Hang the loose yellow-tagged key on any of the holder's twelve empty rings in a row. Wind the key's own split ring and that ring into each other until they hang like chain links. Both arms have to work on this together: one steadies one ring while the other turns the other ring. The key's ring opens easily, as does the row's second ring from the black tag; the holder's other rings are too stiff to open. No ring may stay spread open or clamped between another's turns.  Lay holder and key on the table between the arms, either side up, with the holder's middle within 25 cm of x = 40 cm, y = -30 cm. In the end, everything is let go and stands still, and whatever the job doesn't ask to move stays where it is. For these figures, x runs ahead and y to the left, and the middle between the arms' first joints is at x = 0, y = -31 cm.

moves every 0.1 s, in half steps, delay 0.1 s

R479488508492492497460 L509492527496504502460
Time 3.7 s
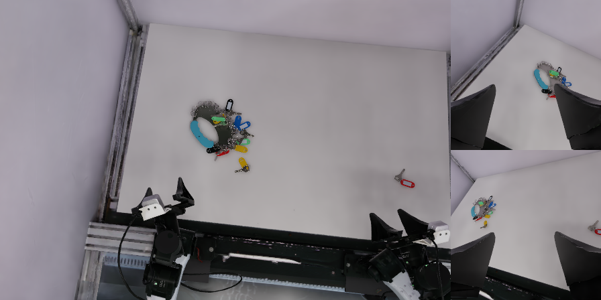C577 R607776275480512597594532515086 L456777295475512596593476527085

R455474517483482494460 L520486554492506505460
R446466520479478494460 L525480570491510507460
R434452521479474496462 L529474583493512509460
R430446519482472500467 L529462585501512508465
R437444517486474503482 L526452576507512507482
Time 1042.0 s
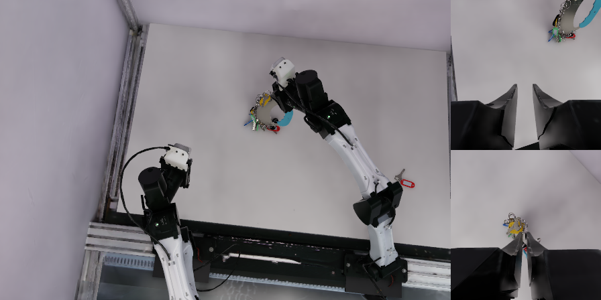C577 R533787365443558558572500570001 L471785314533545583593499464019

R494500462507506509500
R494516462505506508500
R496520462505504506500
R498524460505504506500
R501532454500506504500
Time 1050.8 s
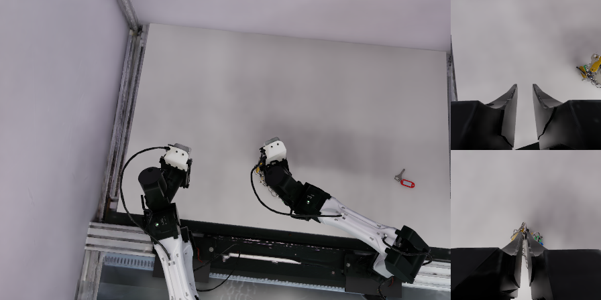C577 R527802316466556575591499541001 L471785314533545583593499464019

R491494493498510498500
R491494495500508498500
R493494493500508498500
R493496493500508498500
R491498493498508496500
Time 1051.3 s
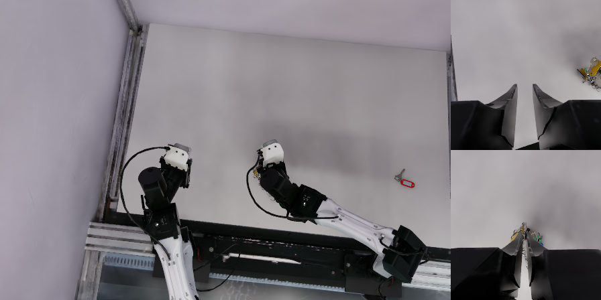C577 R525802314469558575592500538001 L471785314533545583593499464019

R493496495498508498500
R493498495498508496500
R495498492498508496500
R493500491498508496500
R493498493500508496500
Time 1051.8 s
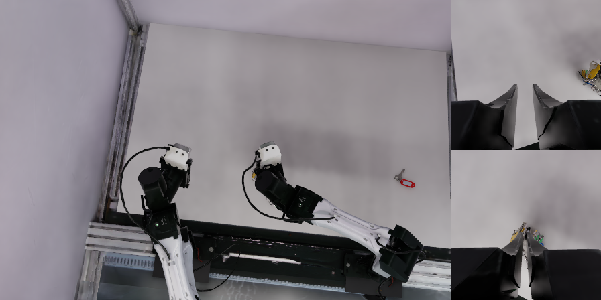C577 R524804312472561574593500536001 L471785314533545583593499464019

R495500490500508496500
R495502490498508496500
R495504490498508496500
R495504492498508496500
R495506492497508494500
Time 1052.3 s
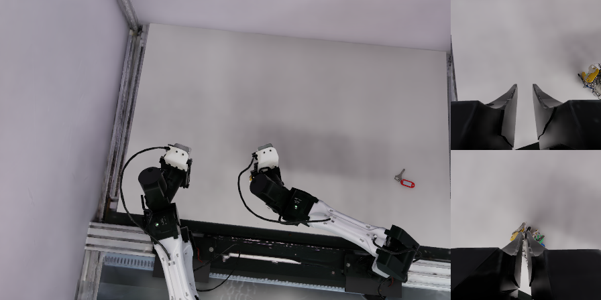C577 R523804310474562574594500533001 L471785314533545583593499464019

R495508490497508494500
R495510486495508494500
R497510488497506494500
R499508492497504494500
R502506496499504494500
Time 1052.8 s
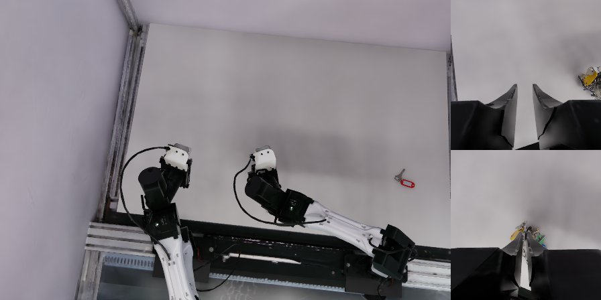C577 R521805309477563574595500530001 L471785314533545583593499464019

R502506498499504494500
R502506498499502494500
R502506498
R502506498
R504504498
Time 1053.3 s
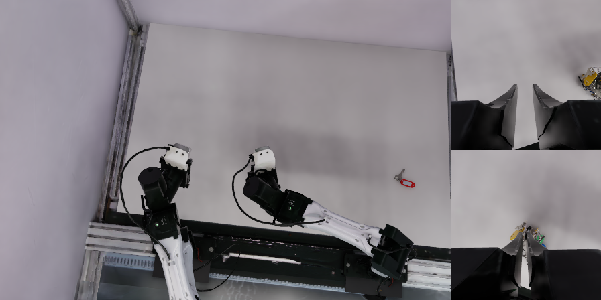C577 R521805308478564574596499529001 L471785314533545583593499464019

R504504498
R504504498
R504504500
R504504500
R504504500
R504504500
R504504500
R502504500
R502504500
R502504500
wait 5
R500498500
R500492502
R499480506502496500500
R497468510504494502500
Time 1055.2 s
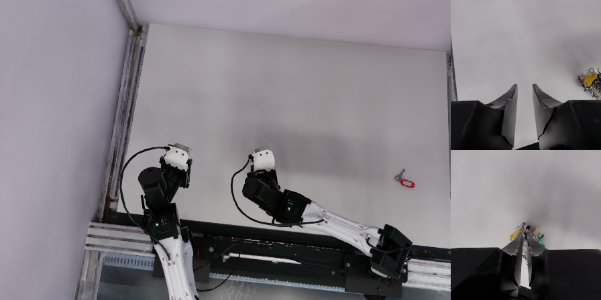C577 R521806308479564574596498529001 L471785314533545583593499464019

R494452519506490503500
R491436525509488505500
R490422537511486509500
R491410551513486513500
R495406567516486518500
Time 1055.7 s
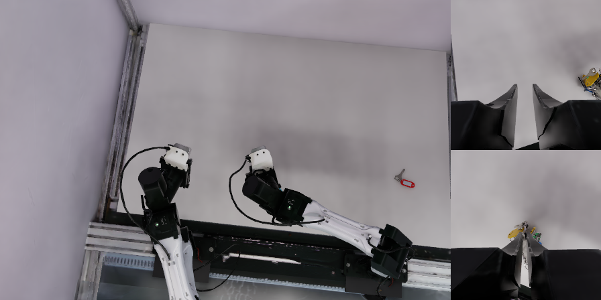C577 R522804308478566572593493535001 L471785314533545583593499464019

R496402575518486520500
R498404579520484522500
R497402583523482526500
R489404568523486526500
R489406564525486528500
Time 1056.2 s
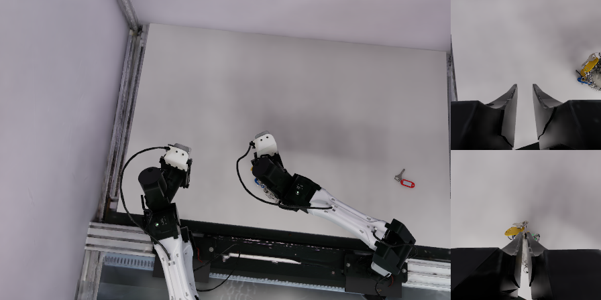C577 R526802320473567570590493542001 L471785314533545583593499464019

R488410558525488528500
R490410557525488528500
R491414551523492526500
R493418547523494526500
R490422541521494524500
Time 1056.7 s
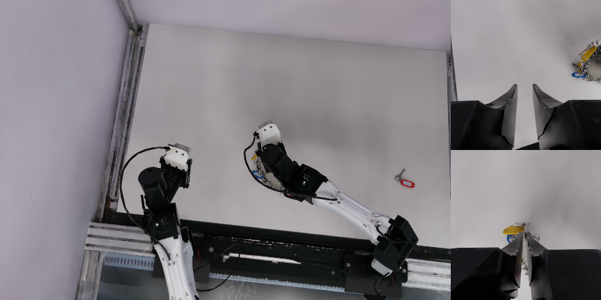C577 R527800325468565569588494547001 L471785314533545583593499464019

R492424541521494524500
R494426543521496524500
R494426541521496524500
R494428541520496522500
R494430539520496522500
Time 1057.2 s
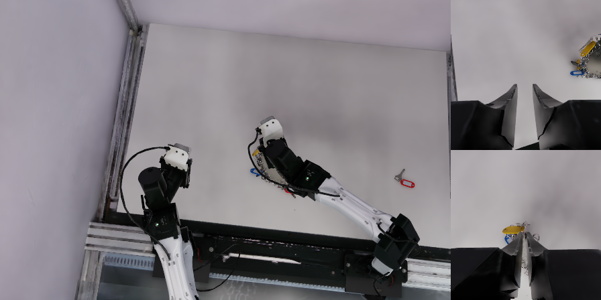C577 R528800328465564569587495549001 L471785314533545583593499464019

R492432535520498522500
R491432531520498522500
R489434527520498522500
R489434527520498520500
R491434525520500520500
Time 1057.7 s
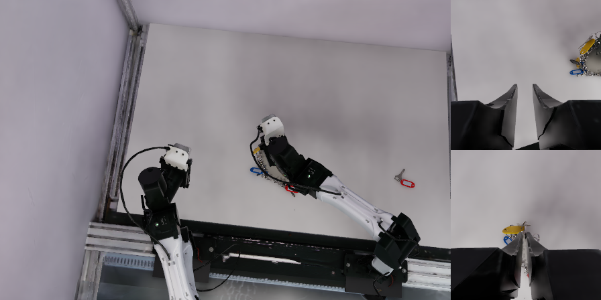C577 R528800329463563569586495550001 L471785314533545583593499464019

R491432527518500520500
R491434525518500520500
R490438519516500518500
R487444511516500516500
R486456505511500513500
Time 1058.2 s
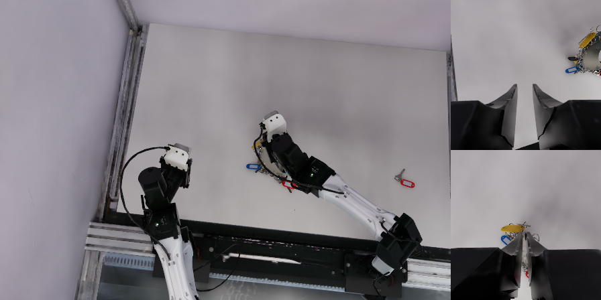C577 R528794332461557572587497550001 L471785314533545583593499464019

R488476503507500509500
R492496501
R494506499
R498510496
R500510496
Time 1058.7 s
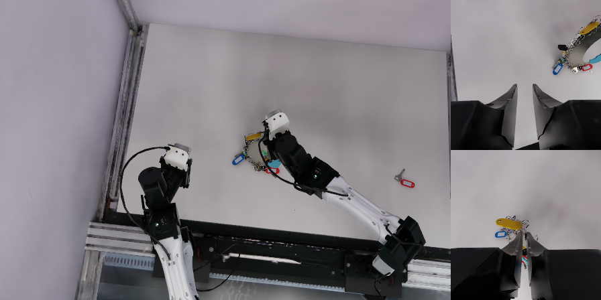C577 R527790334458552574587499550001 L471785314533545583593499464019

R500510498
R500508498
R502508498
R502508498
R502508498
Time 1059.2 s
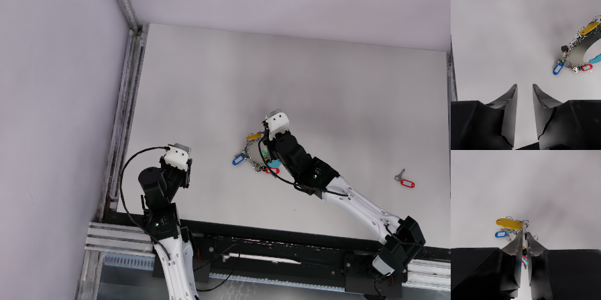C577 R527790333458552574587498550001 L471785314533545583593499464019

R500506498
R500506500
R500506500
R500506500
R500506500
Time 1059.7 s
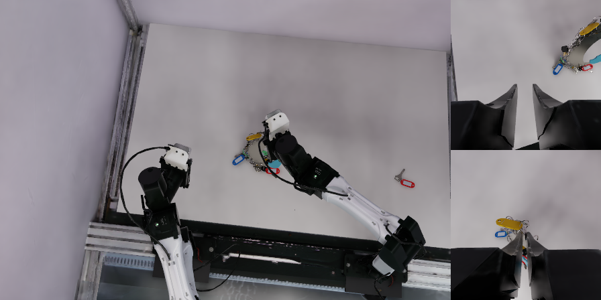C577 R527791333458552574587499550001 L471785314533545583593499464019

R504506504496502500500
R507508509494504503500
R509510513492504505500
R508510517493504507500
R512510521493506507500
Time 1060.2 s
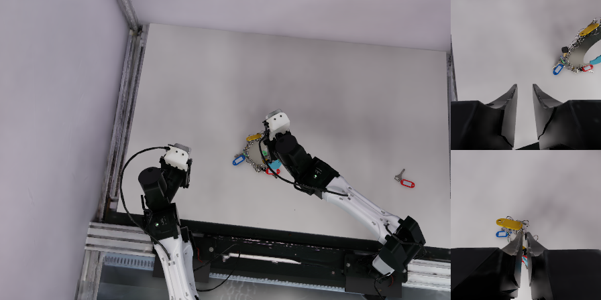C577 R527791333458553574587501549001 L471785314533545583593499464019

R513512525493508509500
R511514525493506509500
R509514525493506509500
R509514525493506509500
R507514525493506509500
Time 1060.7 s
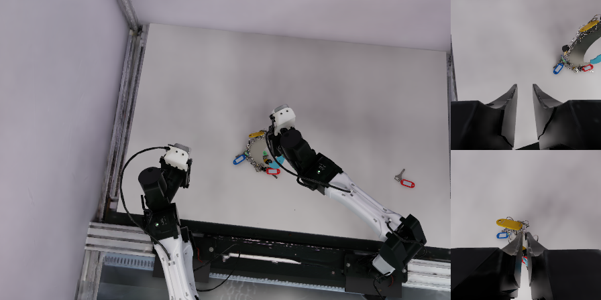C577 R530792336459554573589507545001 L471785314533545583593499464019

R507514525493506509500
R507514525493506509500
R507516525493506509500
R507516525493506509500
R505516526495506509500
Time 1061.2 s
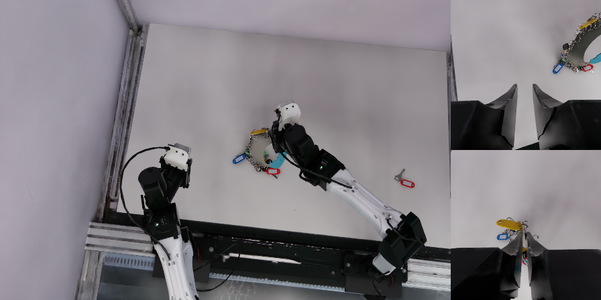C577 R532793338459555573590513541001 L471785314533545583593499464019

R505516526495506509500
R505518526495506509500
R507518527493506509500
R509518527493506509500
R509518525493506507500
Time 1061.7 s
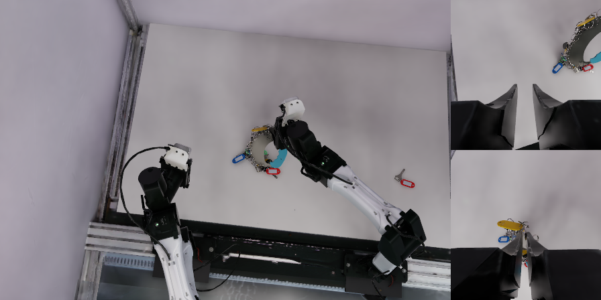C577 R533795341459555573591520536001 L471785314533545583593499464019

R509518525493504507500
R507520525495504507500
R507520527495506507500
R509520525493506507500
R509520525495506507500
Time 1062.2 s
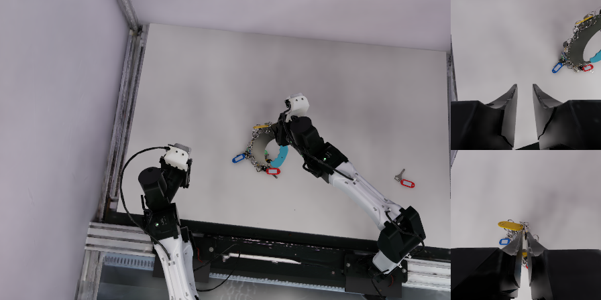C577 R535796344459556572591525532001 L471785314533545583593499464019

R511520525493506507500
R508522523493506507500
R509522525493506507500
R509524525493506507500
R508522523495504507500
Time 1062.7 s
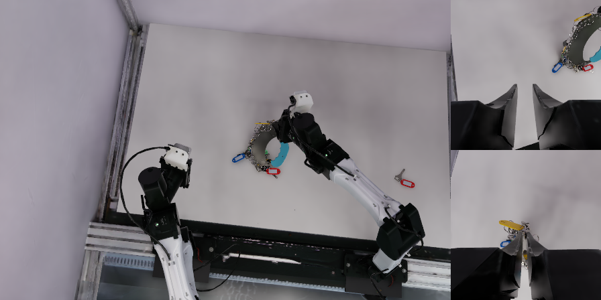C577 R536798346459556572591531527001 L471785314533545583593499464019

R508522523495504507500
R510522523495506507500
R511522525493506507500
R511522527493508509500
R511520525495506507500
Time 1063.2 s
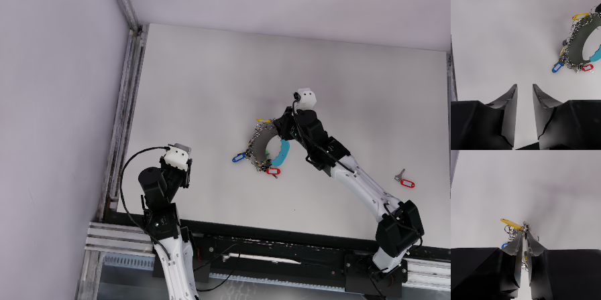C577 R538800349459557571590537522001 L471785314533545583593499464019

R508518523495506507500
R508518523495506507500
R511518525495506509500
R511520529495506509500
R511518525495506507500
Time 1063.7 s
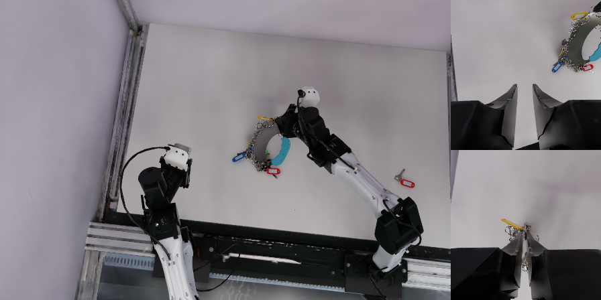C577 R539802351460558571589541517001 L471785314533545583593499464019

R509516525495506509500
R509516525495506509500
R509518527495506509500
R511518527495508509500
R509514525497506506500
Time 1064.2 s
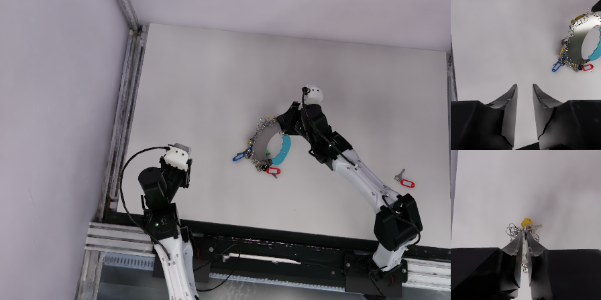C577 R541805353460559570588546511001 L471785314533545583593499464019

R509514525497506508500
R509514525497506508500
R509516527495508509500
R511516527495508511500
R509514525497506508500
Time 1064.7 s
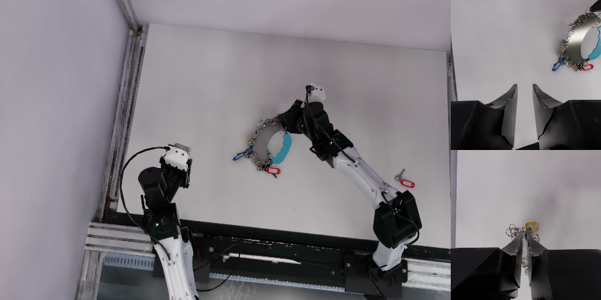C577 R542807355461560570586550505001 L471785314533545583593499464019

R507514525497506508500
R507514525497506508500
R509516527495508511500
R509516527495508511500
R509514525497506508500
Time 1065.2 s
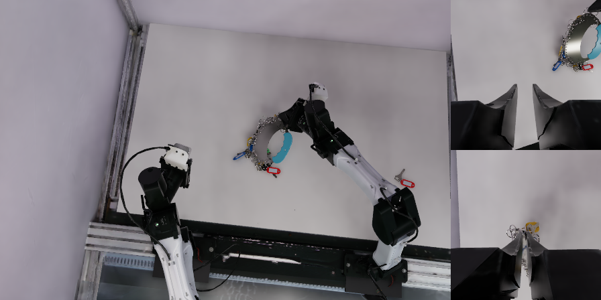C577 R544810357461561569584554500001 L471785314533545583593499464019

R506512523497506510500
R506512523497506510500
R507516525495506511500
R509518525495508513500
R506514523497506510500
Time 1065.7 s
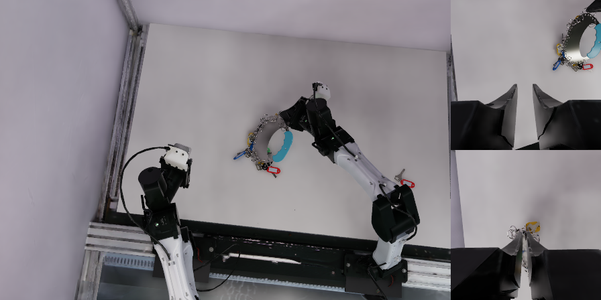C577 R545812358462561569582557495001 L471785314533545583593499464019

R506514521497506510500
R506514521497506510500
R506518521495508513500
R506520521493508513500
R506518519495506511500
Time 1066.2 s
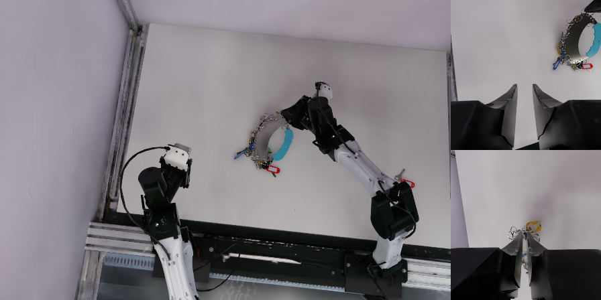C577 R546814360462561569579560490001 L471785314533545583593499464019

R506518517495506511500
R506518517495506511500
R506520519495506513500
R508524519493508513500
R506520517495506511500
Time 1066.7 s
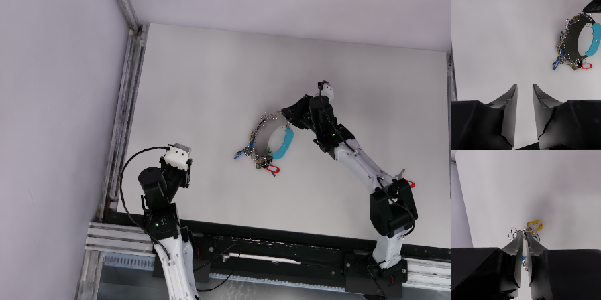C577 R547816362462562569575564484001 L471785314533545583593499464019

R505516514497504508500
R503512510499502506500
R501510510
R503512508
R503512508
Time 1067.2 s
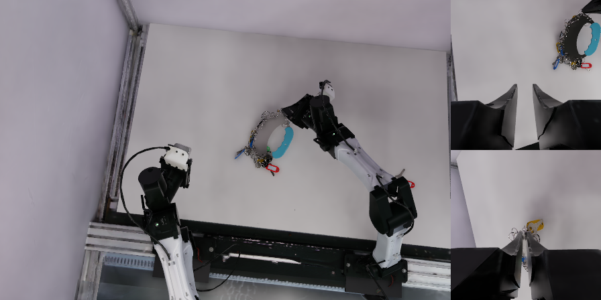C577 R547817363462561569573566482001 L471785314533545583593499464019

R503512506
R502510504
R502506502
R502504500
hold
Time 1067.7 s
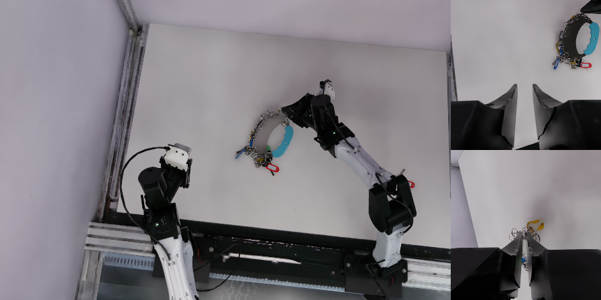C577 R547818364461561569572567482001 L471785314533545583593499464019

hold
R502504498
hold
R508506497498502500500
R512508495496506500500
R516510494496508502500
R516508494496508502500
R515508492496510502500
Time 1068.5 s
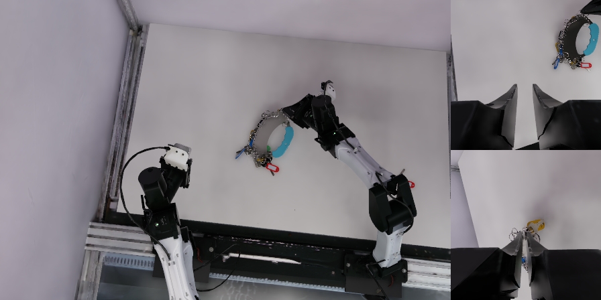C577 R548820364461561569570569479001 L471785314533545583593499464019

R517506490496510502500
R517506488496512502500
R519506488496512502500
R521502488496514502500
R521498490498514500500
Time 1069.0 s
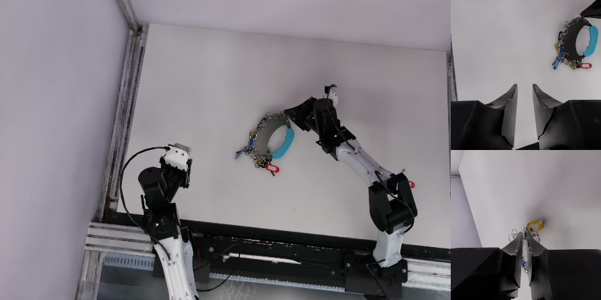C577 R550823363462561569565571473001 L471785314533545583593499464019

R523496490498514500500
R523494490498514500500
R523494492498514498500
R523494492498516498500
R523496492498518498500
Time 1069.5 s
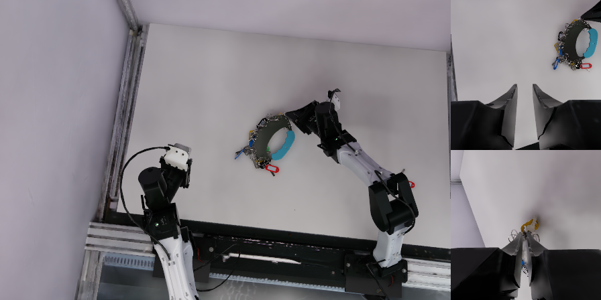C577 R552826362463562570560573467001 L471785314533545583593499464019

R525496491500518498500
R525500491498518500500
R525502491496518500500
R525504491496518500500
R523502494498518500500
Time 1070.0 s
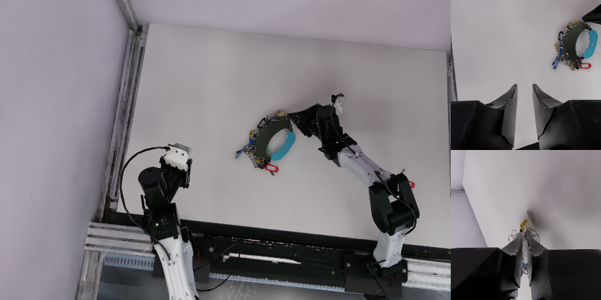C577 R554827361466562571555574462001 L471785314533545583593499464019

R525502493498518500500
R526500495498518498500
R526500495498518498500
R528502495500518498500
R528500495500518496500
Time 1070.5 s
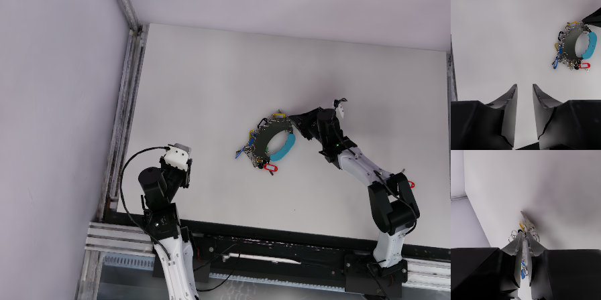C577 R555830360468562571548576456001 L471785314533545583593499464019

R530502497500520496500
R530502497500520496500
R530502497500520496500
R530502497500520496500
R532502499500520496500
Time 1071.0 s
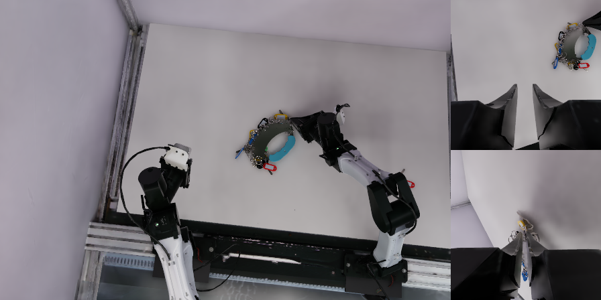C577 R557833358470563572541577451001 L471785314533545583593499464019

R532502499500520496500
R532504499500522496500
R534506498500522496500
R532506501500522496500
R532506501500522496500
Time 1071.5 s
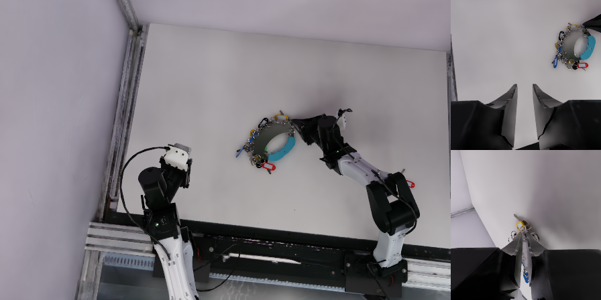C577 R558834358473562574535578448001 L471785314533545583593499464019

R534512496498522496500
R531516493496522498500
R529516493494518497500
R527514491493516495500
R525514491493512491500
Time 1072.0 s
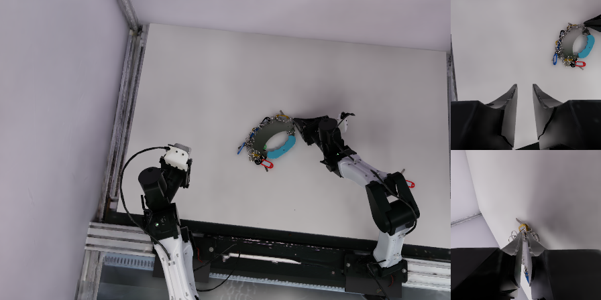C577 R559834358475560576529580447001 L471785314533545583593499464019

R523514490493510491500
R523514490493510491500
R523514490493510491500
R521514490493508491500
R517514490493506491500
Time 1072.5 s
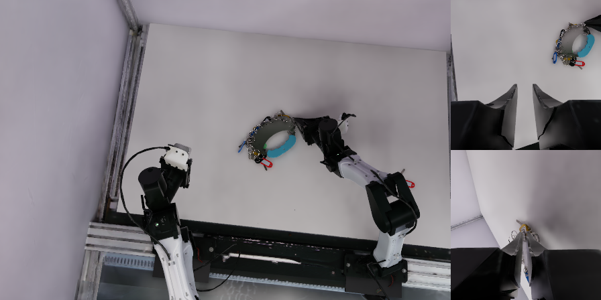C577 R561834359478560577528580446001 L471785314533545583593499464019

R513514489493504493500
R507514489493500495500
R505514489493498495500
R501514492494498497500
R501514492496498496500
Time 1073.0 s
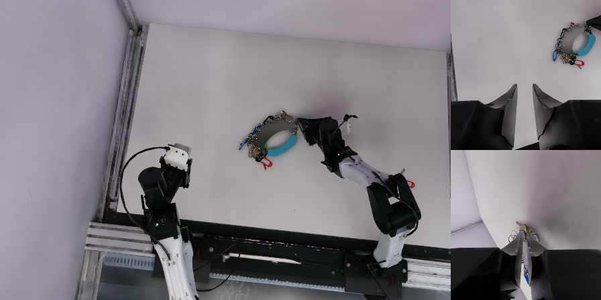C577 R562834358482561577528578445001 L471785314533545583593499464019

R499514492496498496500
R499514494
R499510494496498496514
R499506494496498498514
R500504496498498498512
R496504496
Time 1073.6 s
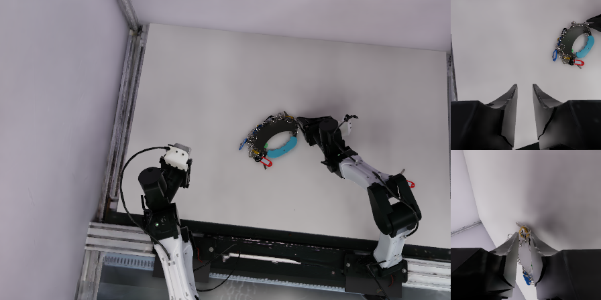C577 R563835358483562577528578444013 L471785314533545583593499464019

R494504497
R494504497
R494504497
R494504497
R495500492
R499494486
R502490482
R504486477
R502482480
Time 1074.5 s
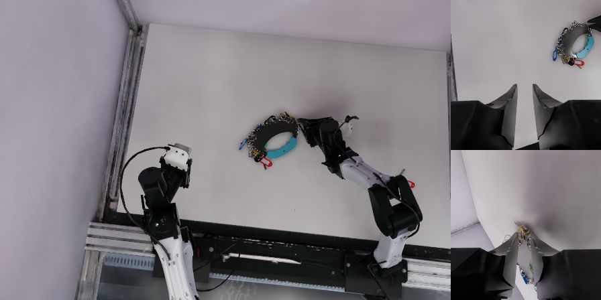C577 R564835356484563576529577443014 L471785314533545583593499464019

R502478484
R501474486
R501468488503498506500
R503448486505498506500
R503428486507498507500
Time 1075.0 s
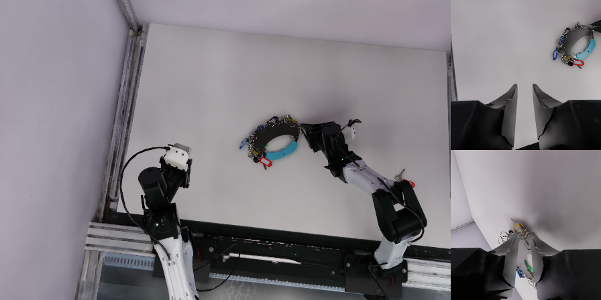C577 R566835351485567573532573440014 L471785314533545583593499464019

R503408486509498509500
R501390492513498511500
R493398507518498514500
R488414517520498514500
R484436524520498514500
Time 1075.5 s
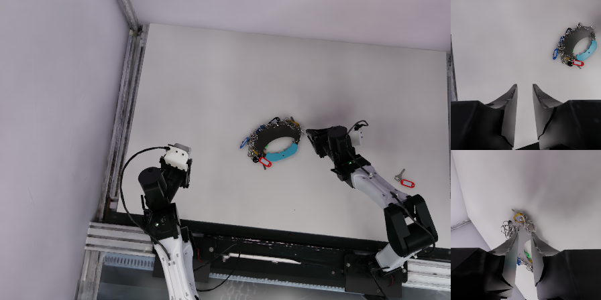C577 R569828345487570570534570437014 L471785314533545583593499464019

R482448524518498514500
R481446528520498516500
R479442530522500516500
R481442532522500516500
R483444530522500514500
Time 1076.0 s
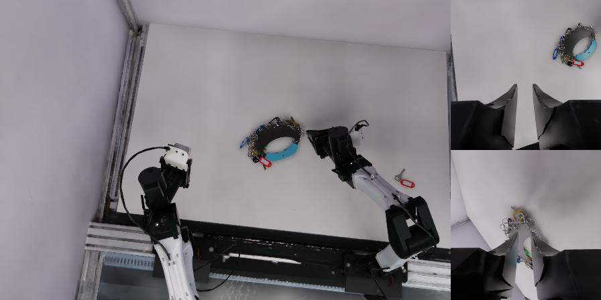C577 R569827345485570570534570437014 L471785314533545583593499464019

R485450528519500512500
R490462523515502510500
R494476517509502507500
R497488510504502504500
R499496506
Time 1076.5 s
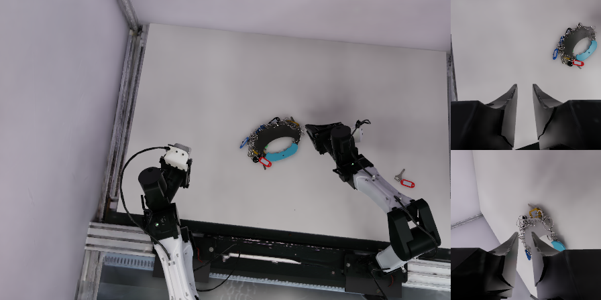C577 R567821348481563575530576443014 L471785314533545583593499464019

R498498504
hold
hold
hold
R500498502
R502498500500498496500
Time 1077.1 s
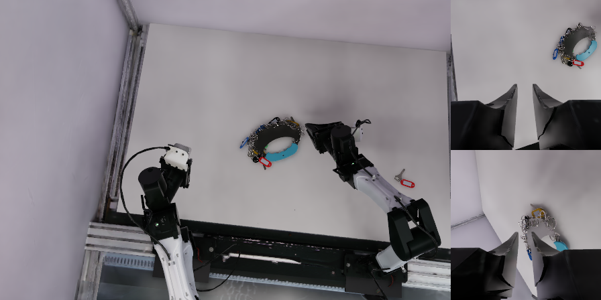C577 R567820348481562576529577444014 L471785314533545583593499464019

R504494496501496492500
R503492492501494488500
R507484489502490480500
R509476487503486476500
R510466483507482469500
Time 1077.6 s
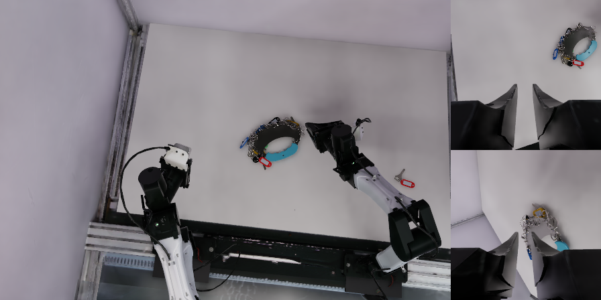C577 R567818348481562576534577445014 L471785314533545583593499464019

R512464479508478465500
R515466474508476459500
R517468472507474453500
R519468470509472449500
R523468465509470447500
